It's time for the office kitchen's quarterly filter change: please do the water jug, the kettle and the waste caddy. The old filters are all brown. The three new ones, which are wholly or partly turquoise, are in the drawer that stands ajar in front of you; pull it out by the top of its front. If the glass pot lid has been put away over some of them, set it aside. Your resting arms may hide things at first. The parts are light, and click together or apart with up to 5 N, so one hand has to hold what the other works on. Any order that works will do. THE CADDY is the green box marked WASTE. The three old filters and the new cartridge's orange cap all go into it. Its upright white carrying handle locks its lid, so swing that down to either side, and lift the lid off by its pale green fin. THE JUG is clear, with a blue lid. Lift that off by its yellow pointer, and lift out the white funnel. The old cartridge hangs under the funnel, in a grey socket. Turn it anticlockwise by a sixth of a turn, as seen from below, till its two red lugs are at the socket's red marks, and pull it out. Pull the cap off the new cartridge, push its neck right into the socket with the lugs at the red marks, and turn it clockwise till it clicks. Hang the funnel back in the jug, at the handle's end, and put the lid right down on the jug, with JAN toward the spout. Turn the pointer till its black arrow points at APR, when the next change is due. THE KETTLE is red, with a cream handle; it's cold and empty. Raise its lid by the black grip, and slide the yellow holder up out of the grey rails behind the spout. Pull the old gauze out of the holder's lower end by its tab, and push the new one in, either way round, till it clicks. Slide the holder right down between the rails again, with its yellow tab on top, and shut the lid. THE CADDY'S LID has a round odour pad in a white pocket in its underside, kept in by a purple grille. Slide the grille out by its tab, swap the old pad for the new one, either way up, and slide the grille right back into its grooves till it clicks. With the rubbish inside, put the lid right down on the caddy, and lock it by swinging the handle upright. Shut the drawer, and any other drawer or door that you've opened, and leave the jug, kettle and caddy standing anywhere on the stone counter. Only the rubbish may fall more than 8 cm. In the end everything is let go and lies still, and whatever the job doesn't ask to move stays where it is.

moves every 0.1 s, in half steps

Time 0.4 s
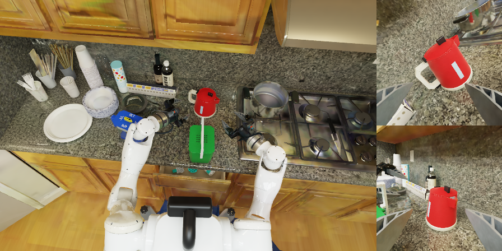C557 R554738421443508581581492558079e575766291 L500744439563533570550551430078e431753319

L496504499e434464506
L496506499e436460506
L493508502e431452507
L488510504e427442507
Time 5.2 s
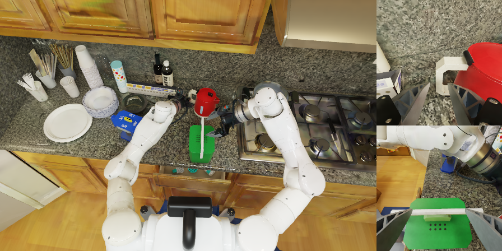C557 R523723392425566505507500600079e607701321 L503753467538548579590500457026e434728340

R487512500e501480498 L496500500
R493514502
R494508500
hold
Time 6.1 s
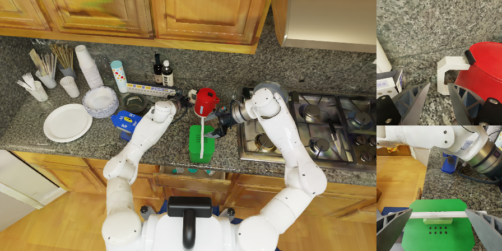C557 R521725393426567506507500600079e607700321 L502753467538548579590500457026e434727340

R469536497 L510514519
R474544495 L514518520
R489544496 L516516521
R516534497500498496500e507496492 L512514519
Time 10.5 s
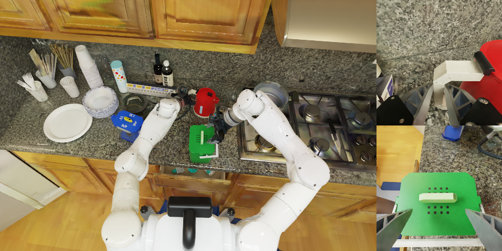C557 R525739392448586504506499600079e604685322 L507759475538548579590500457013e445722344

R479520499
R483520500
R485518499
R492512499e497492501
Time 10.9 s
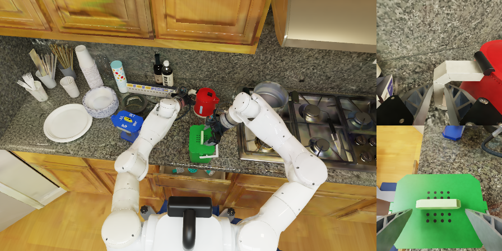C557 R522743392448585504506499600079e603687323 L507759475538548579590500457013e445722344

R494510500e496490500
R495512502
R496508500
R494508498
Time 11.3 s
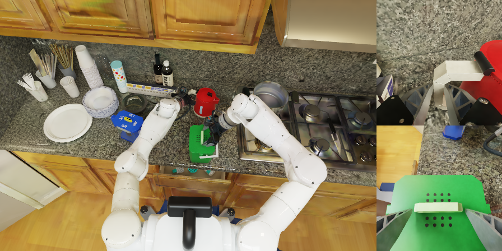C557 R521745392448585504506499600079e603686323 L507759475538548579590500457013e445722344

R494512500
R494510500
R496504499
hold
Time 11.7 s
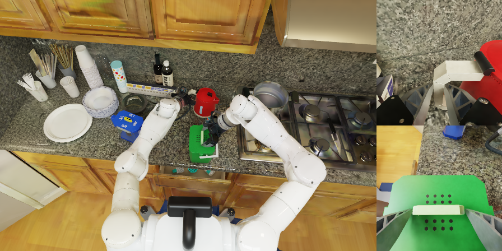C557 R520746392448585504506499600079e602687324 L507759475538548579590500457013e445722344

hold
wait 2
R500500500500500500460 L498486499
R500500500500500500460 L496470499
R500500500500500500460 L485468482501496498490
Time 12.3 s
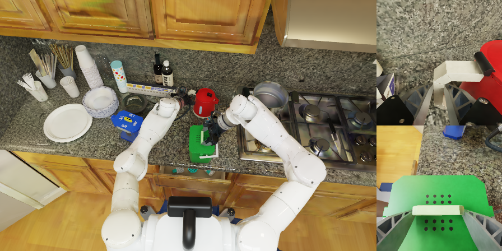C557 R520746392448585504506499600064e602687324 L505758474537550579590501457013e443723343

R500500500500500500460 L478466468503492497490
R500500500500500500460 L473478456503492497490
R500500500500500500460 L473488452501492498490
L472490454501492496490
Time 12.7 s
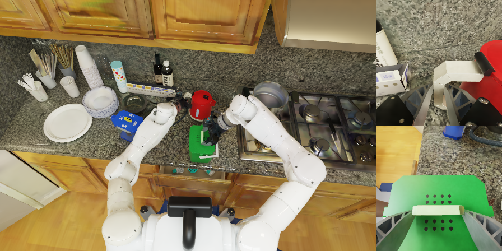C557 R520746392448585504506499600064e602687324 L499755465531550581593501464013e433730339

L473488458503492497490
L475490459503492497490
L476490461501494496490
L477488464501494498490e467510479
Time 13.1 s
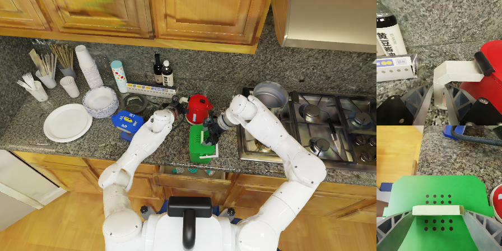C557 R520746392448585504506499600064e602686324 L493756457527550583595500469013e427736333

L476486468503494499490e467506479
L479486469503494499490
Re498488499 L483490470501494496490
Re498488499 L484490475503494497490
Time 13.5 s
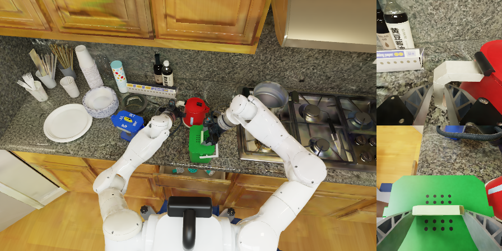C557 R520746392448585504506499600064e602686323 L489756450523550584596501473013e422738329

L484492479e475498487
L491492488e481490495
L492494493503498499490
L494494493
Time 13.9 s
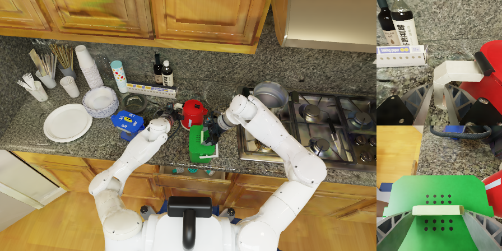C557 R520746392448585504506499600064e602685323 L486757447522549584597501475013e418738327

L496496492501498498490
L497498497
L498498499
L500496500
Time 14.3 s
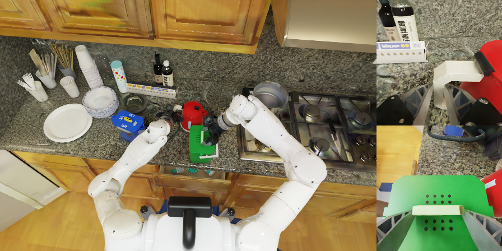C557 R520746392448585504506499600064e602685323 L486758446521550584597500475013e417738325

L499498502e493492502
L501504503e493492502
hold
hold
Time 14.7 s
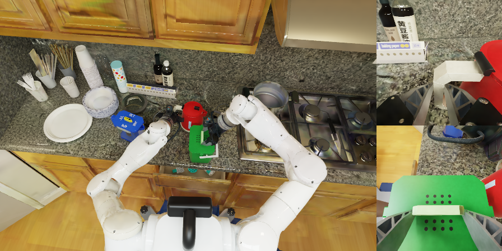C557 R520746392448585504506499600064e602685323 L486759446521549585597500475013e416738325

hold
hold
R500480500 L499500502500498500514
R500458500 L499500502500498500514
R500434504502502501490 L500500500500500500511
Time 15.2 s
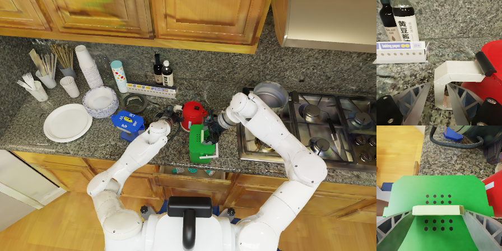C557 R520742391449586503506500600064e602683323 L486759446521549585597500476025e417738325

R501422509502506501490
R501424509502506501490
R509434527504516501490
R518440543504528501490
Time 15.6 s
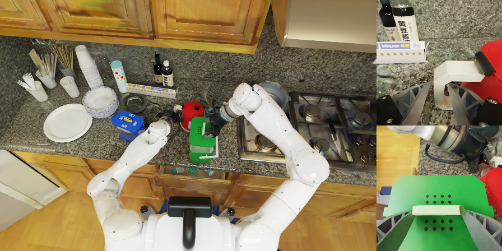C557 R521729395449586509515499599064e600678323 L486759446521549585597500476025e417738325

R518452539504524501490
R517466547506524502490
R522476561506530502490e492484499
R518482549504524501490e492484499
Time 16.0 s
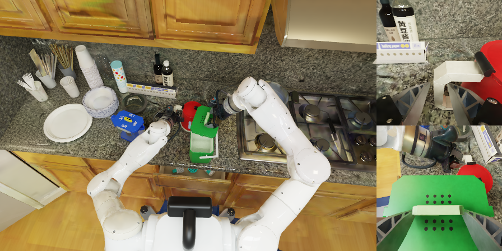C557 R525723405451585520533496594064e600676323 L486759446521549585597500476025e416738325

R519490552504522500490 L495492485
R521494565506524502490 L492482469
R522494563508524503490 L491482467
R520496563508524503490 L493478461
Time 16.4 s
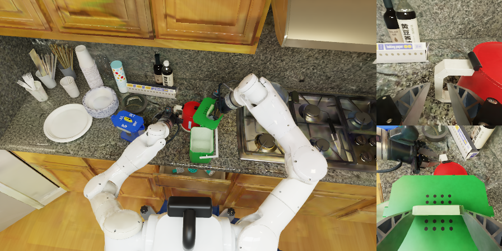C557 R530723417456584532549493587064e598676324 L484755440521549585597500476025e413738323

R516496566508524503490 L494474453503500499500
R518498566507524505490 L496470452e469490480
R518500568507522505490e484500513 L513470454503500497500e481492489
R519502571509524503490e480498514 L530462458507502498500
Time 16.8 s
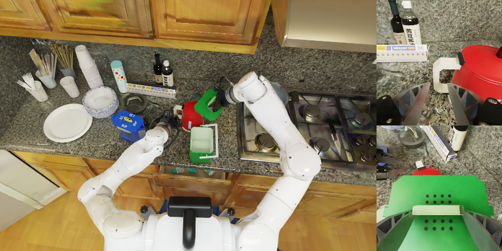C557 R533723431460581544563490577064e594678328 L485749431521546586597500477025e410737320

R522502563508522501490 L540464461507502498500
R520504561508522503490 L541474468505502498500
R518504568508524503490 L546480474505502498500
R513502556506520502490 L539486482505502498500
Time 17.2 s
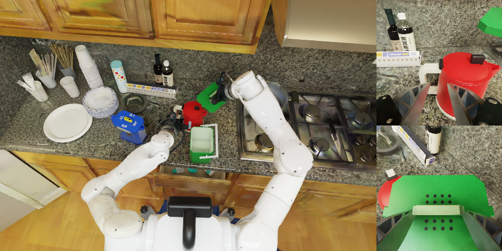C557 R537725444468578554574486565064e590680332 L492743426522542588597500476025e412739321

R515504557507520505490 L540486485505502498500
R521506565507524505490e470506519 L539488487505500498500
R517508553505520504490e471498515 L536490488
R519512552506524502490 L535492492503502499500
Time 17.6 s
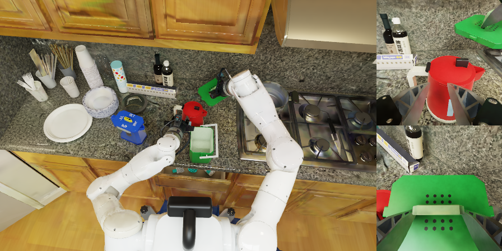C557 R540727455475575561584485552064e584682336 L499741423522539589597500476025e416741323

R527516561506530502490 L536490494505500498500
R515516542503520503490 L529494496
R515524533500522504490 L530498498
R527532542500534506490e456516520 L533498502504500501500
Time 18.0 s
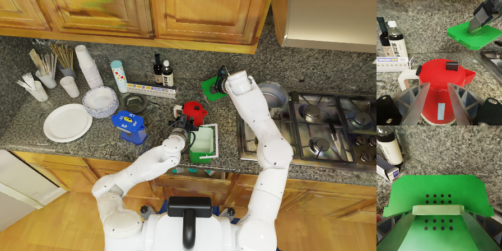C557 R544731465486573567593486535064e578686339 L505739423522536590597499476025e421742325

R521550525495536507490e461518518 L542496501
R521554506492532504490 L540500500503500499500
R519556488489528507490 L526500510
R513556477488524509490 L515508516
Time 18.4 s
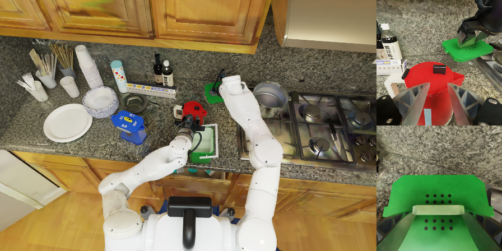C557 R548743465498577564599491514064e573691342 L511739424523535591597500476025e426743327

R506550472488520509490 L507508522
R504548472489516507490 L510508521
R505544474489516507490 L509508522
R507544475489516507490e503502499 L509508522
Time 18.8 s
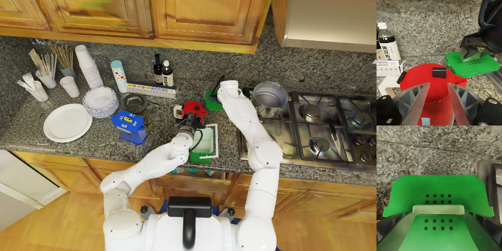C557 R549753459502582557600497502064e574696342 L512741428523535591597500476025e428742329

R507540481492514505490e502498501 L506506513
R513538483494512500490 L503502503
R509536488493510502490
R500538487492508504490
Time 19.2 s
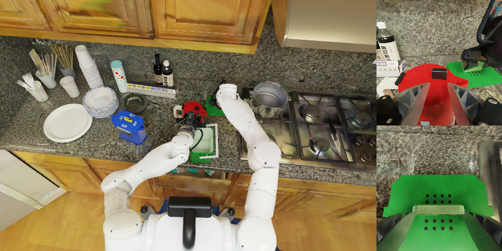C557 R550761455504585552600499494064e573697342 L513741429522535591597500476025e428742329

R503534492495508502490
R503532497497508503490
R503518499
R504514501
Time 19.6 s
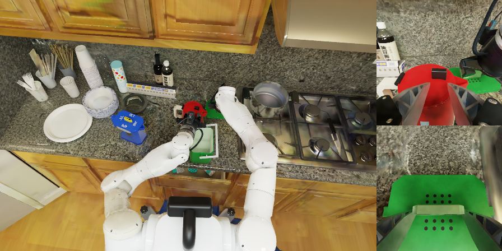C557 R550767454505587550600500490064e572699343 L513741429523535591597500476025e428742329

R503514503e500494500
R502514501e500492500
R506510500
R503508503
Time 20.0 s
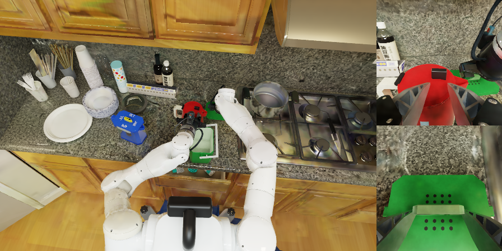C557 R550770454505587550599500490064e572699343 L513741429523535591597500476025e428742329

R501508503
R504508501
R502510501
R502508501
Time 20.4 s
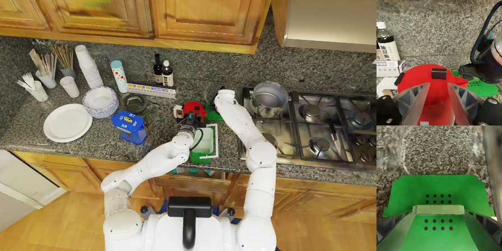C557 R550772454505587550599500490064e572700343 L513741429523535591597500476025e428742329

R502504501
hold
hold
hold
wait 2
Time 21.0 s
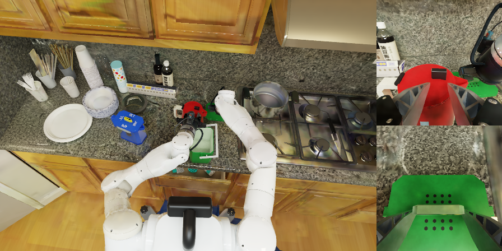C557 R550772454505587550599500490064e572700343 L513741429523535591597500476025e428742329

hold
hold
R499500502500500500515 L504504512502500501523
R499500502500500500515 L506508524502502501523
R499476487500500500513 L506512525500502500513
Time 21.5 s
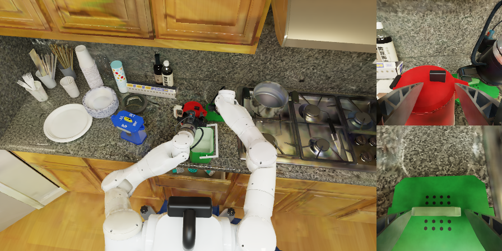C557 R550772454505587550599500489077e573699342 L514742432523534591597500475047e429741330

R495454473 L503508527
R514440480497502508500 L504508523
R531440490494504515500 L503506520
R536458500498504510500 L502504511
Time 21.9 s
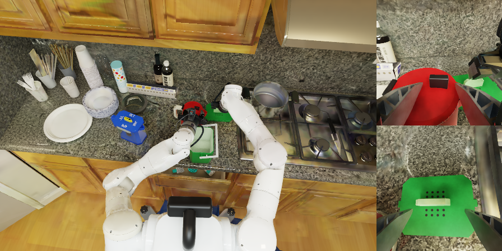C557 R554761451501588548599506488078e579695340 L515744437524534591597500475048e430740331

R534474493502500505500 L503504510
R527482480500494504500 L504504512
R533482474501492503500e553476471 L503506514
R529482474504490501500e552474468 L503504514
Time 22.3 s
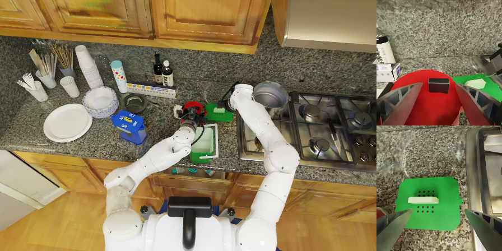C557 R560757447496587549599509492078e588692336 L515744439524534591597500475048e431740332

R522488470503490497500 L502504507
R511490470504492495500 L499504502
R500490472504492495500
R501490473504492495500
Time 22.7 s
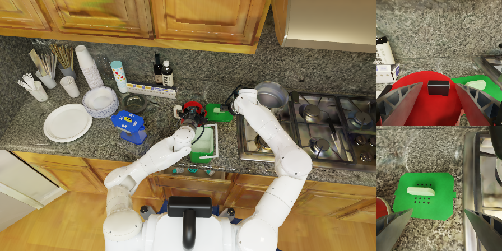C557 R562754441495586551600507498078e596690330 L516744440524533591597500475048e432740332

R504494482501494496500
R502494484501496496500e511480487
R500494483501494496500e512478485
R502494482501494496500
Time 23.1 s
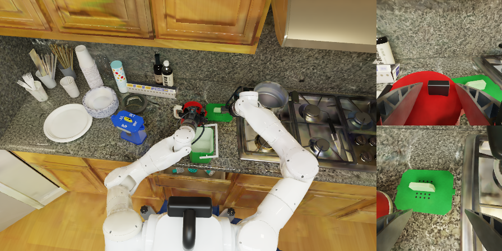C557 R562753438495585553600505502078e599687327 L516744440524533591597500475048e432740332

R504498489
R502500490501498496500
R504498489501496496500
R503496486
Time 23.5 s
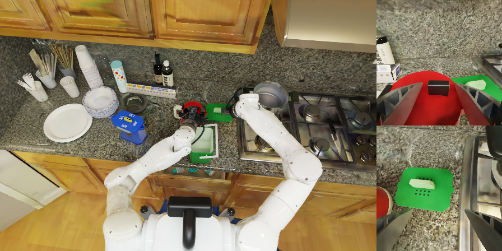C557 R563752436496584554600503504078e601687325 L516744440524533591597500475048e432740332

R503494486501496498500e509482486
R500498489e503480491
R502502494
R503504499
